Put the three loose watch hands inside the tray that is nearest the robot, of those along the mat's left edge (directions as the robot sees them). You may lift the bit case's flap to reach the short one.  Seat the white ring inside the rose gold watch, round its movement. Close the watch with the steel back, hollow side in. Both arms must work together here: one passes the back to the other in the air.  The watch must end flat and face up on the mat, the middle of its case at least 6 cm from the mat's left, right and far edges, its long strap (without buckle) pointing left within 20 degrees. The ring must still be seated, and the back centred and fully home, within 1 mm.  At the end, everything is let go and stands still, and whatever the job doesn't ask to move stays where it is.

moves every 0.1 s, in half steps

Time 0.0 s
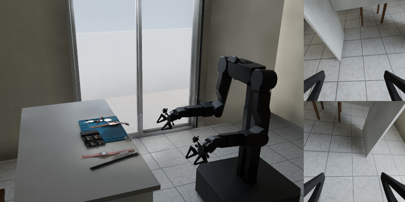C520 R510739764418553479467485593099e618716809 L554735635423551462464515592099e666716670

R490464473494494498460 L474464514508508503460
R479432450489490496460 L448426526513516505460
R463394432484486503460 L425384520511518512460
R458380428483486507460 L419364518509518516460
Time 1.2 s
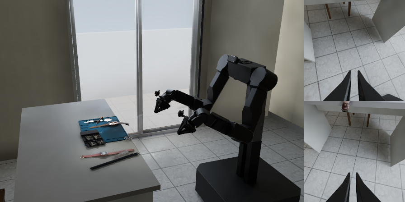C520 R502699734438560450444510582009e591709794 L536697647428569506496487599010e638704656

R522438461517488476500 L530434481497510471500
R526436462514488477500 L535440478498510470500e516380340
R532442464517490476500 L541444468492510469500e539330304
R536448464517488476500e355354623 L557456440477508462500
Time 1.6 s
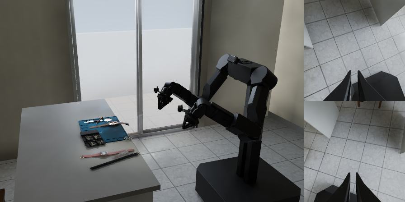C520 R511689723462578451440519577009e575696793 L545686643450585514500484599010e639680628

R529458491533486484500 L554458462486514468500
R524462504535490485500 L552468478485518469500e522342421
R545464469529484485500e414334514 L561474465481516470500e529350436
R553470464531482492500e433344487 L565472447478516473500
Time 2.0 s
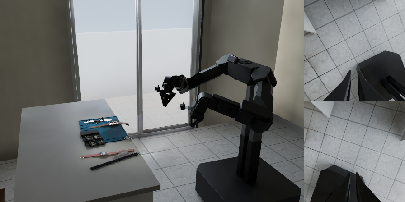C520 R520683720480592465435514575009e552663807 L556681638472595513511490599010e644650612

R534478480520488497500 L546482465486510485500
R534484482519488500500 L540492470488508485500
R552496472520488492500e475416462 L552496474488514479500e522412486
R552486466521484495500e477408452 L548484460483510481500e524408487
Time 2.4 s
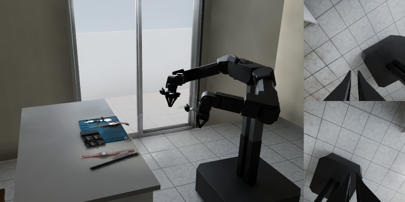C520 R528681717489597478430508571009e546644802 L566680633487599508519494598010e649635608

R549474458519484500500 L550482454484510484500
R562488456519484494500 L552494467488512481500
R559496459519484494500e494430432 L549496464488508481500e517428500
R531490473511490500500 L531490473491504488500
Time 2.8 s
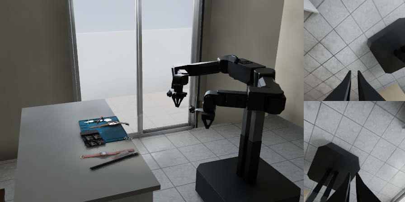C520 R539679710496599489423504564009e544631791 L575678627499600502527499596010e652622607

R518488479508494503500 L512492483
R526496481510494497500 L505500493
R528494474510492497500e503450456 L504500495e501468504
R521490478508494501500e505444462 L504500495e499460504
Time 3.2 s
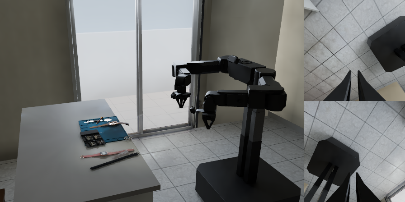C520 R545680707500600493421504561009e544626786 L576679627501600502528498596010e652619607

R507488486507498505500 L502490488
R508494488506498500500 L499494496
R513498488504496499500e507466475
R512496485504496499500e507454473 Le498466506
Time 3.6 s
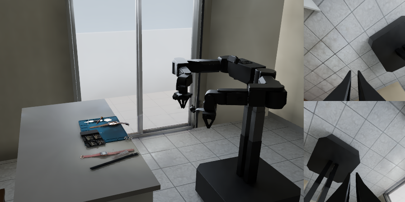C520 R547679705502600498420503559009e545620781 L576678627501600501527499596010e652616608

R505488487507496505500 Le495458507
R507492487 L499488496
R505498491 L495492502
R501496496e505480491
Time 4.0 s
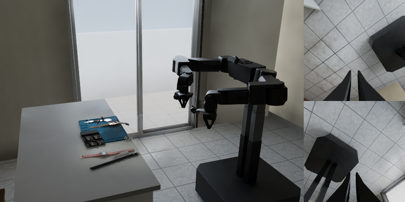C520 R548679704502600499419502558009e546616778 L577678625501600500527500596010e652612608

R501496496e505480491
R495492496
R498494493 L497496503
R500498494 L497498503
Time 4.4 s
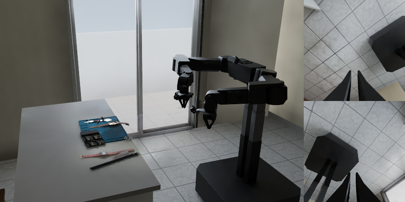C520 R549678703501600500419501558009e546614778 L576678626501600500527500596010e651611609

hold
hold
hold
hold
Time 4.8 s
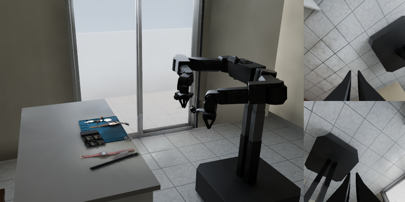C520 R549678703501600500419501558009e546614777 L576678626501600500527500596010e651611609

hold
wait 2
B505500500
B510500500
B515500500
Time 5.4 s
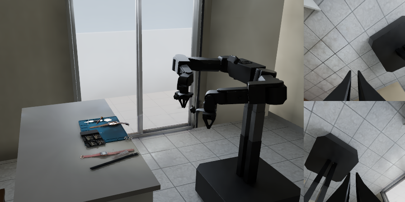C520 R548678703501600500419501558009e546614777 L576678626501600500527500596010e651611609

B518500501
B520500501
B520499500
B520499500
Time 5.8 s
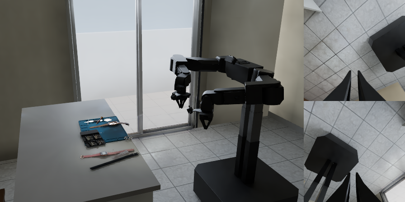C520 R543678701501600500419500558009e541614776 L571678624501600500527500596010e646611607

B520499500
B520499500
B520499500
B520499500
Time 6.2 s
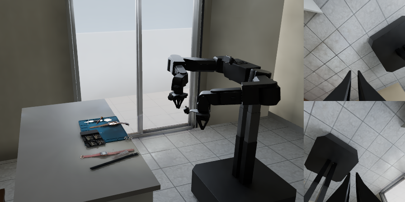C520 R539678700501600500419500558009e537614774 L567678623501600500527500596010e642611606

B520499500
B520499500
B520499500
B520498500
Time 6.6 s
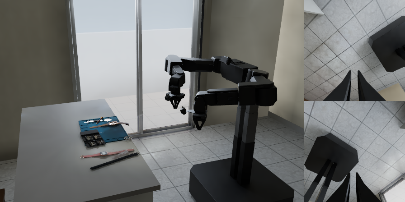C520 R534678698501600500419500558009e532614772 L562678621501600500527500596010e637611604

B520498500
B520498501
B520498501
B520498500
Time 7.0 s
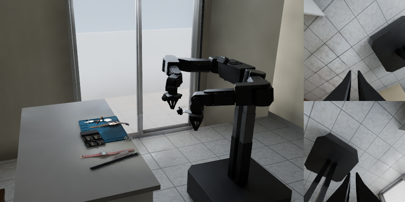C520 R530678697501600500419500558009e527614771 L557678619501600500527500596010e632611602

B520498500
B520499500
B520499500
B520499500
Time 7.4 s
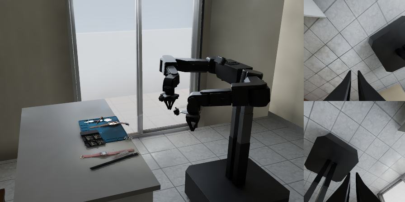C520 R525678695501600500419500558009e523614769 L553678618501600500527500596010e628611601

B520498500
B520498500
B520498500
B520498500
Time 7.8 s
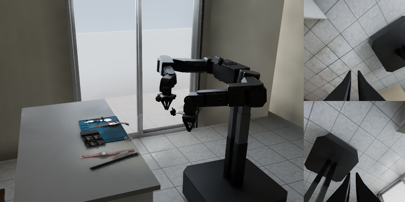C520 R521678694501600500419500558009e519614768 L549678617501600500527500596010e624611599

B520498500
B520498500
B520499500
B520499500
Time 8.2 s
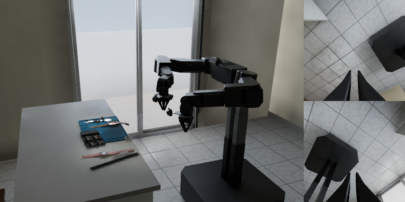C520 R516678692501600500419500558009e513614766 L543678615501600500527500596010e618611598

B520499500
B520498501
B520498500
B520498500
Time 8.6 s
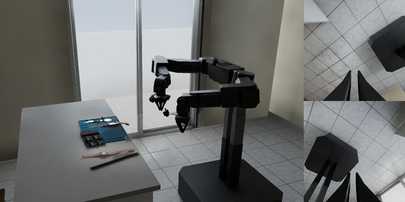C520 R511678691501600500419500558009e509614765 L539678613501600500527500596010e614611596

B520498500
B520498500
B520498500
B520499500
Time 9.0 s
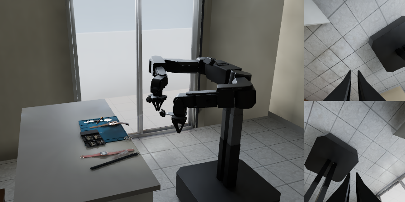C520 R507678689501600500419500558009e505614764 L535678612501600500527500596010e610611595

B520499500
B520499500
B520498501
B520498501
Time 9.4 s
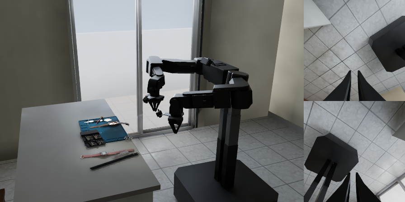C520 R502678687501600500419500558009e500614762 L530678610501600500527500596010e605611593

B520498500
B520498500
B520498500
B520498500
